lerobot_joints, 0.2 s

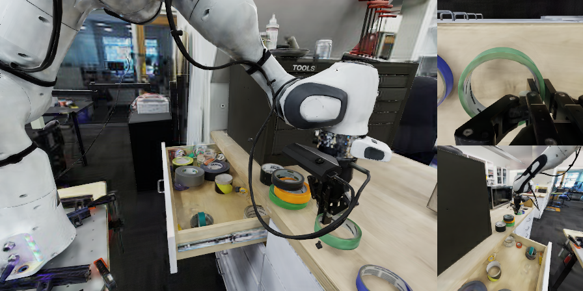R joints -14 35 -12 -99 8 135 -17, 608 -292 51, 0 -3 -100, 22 97 -3, 9. Camera 180 -539 388, 44 82 -36, 88 -47 2
{"j1.pos": -14.3, "j2.pos": 34.8, "j3.pos": -12.4, "j4.pos": -98.9, "j5.pos": 7.8, "j6.pos": 134.6, "j7.pos": -17.3, "grip.pos": 10}

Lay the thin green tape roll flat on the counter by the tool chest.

{"j1.pos": -15.7, "j2.pos": 36.9, "j3.pos": -11.2, "j4.pos": -96.6, "j5.pos": 9.5, "j6.pos": 133.5, "j7.pos": -19.2, "grip.pos": 0}
